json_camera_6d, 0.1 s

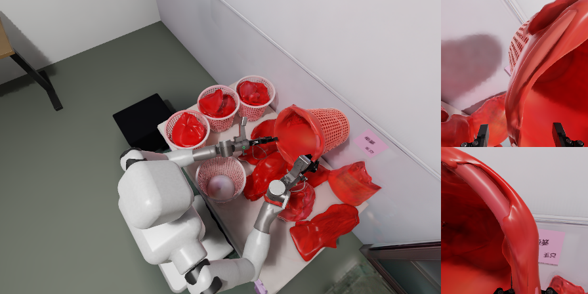R 434 44 978, 78 -55 30, 62 66 -41, 8. L 279 -46 1159, 97 -20 15, 17 10 -98, 70. Camera 1576, 0 -45 -89
{"right": {"position": [0.434, 0.044, 0.978], "rotation": [-0.029, -0.507, -0.862, 0.624, 0.665, -0.412], "gripper": 0.008}, "left": {"position": [0.279, -0.046, 1.159], "rotation": [-0.184, -0.974, -0.133, 0.171, 0.101, -0.980], "gripper": 0.070}}

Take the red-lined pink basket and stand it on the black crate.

{"right": {"position": [0.434, 0.044, 0.978], "rotation": [-0.030, -0.506, -0.862, 0.625, 0.663, -0.412], "gripper": 0.000}, "left": {"position": [0.291, -0.048, 1.160], "rotation": [-0.189, -0.973, -0.130, 0.162, 0.100, -0.982], "gripper": 0.070}}
